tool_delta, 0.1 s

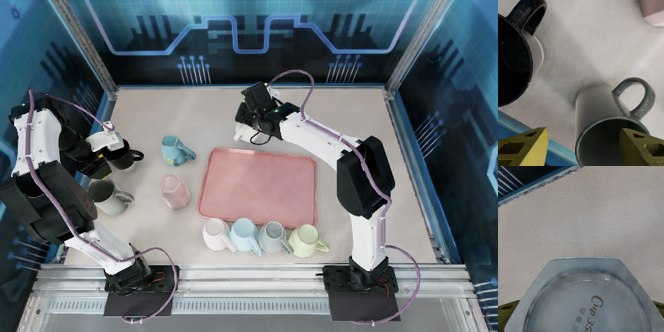R 15 700 578, -17 73 66, 92 36 -15, 76. L -424 692 398, 17 98 6, 60 -5 -80, 50. Camera 850, -1 87 50, 100 1 0

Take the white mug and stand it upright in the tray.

R511468454524506520477 L543536485492513482510
